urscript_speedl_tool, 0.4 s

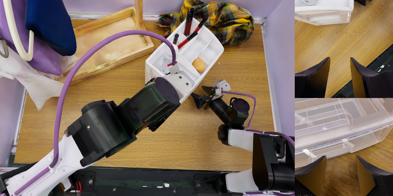R 229 786 230, -53 24 81, 84 4 54, 54. L 28 517 103, 45 78 44, 69 1 -72, 38. Camera 826, 1 97 24, 100 -1 0

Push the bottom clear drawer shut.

speedl(in_tool([0.002, 0.000, 0.001, 0.01, -0.01, 0.00]), a=5) # right
rq_move(93) # right
speedl(in_tool([0.000, 0.000, 0.000, 0.00, 0.00, 0.00]), a=5) # left
rq_move(142) # left
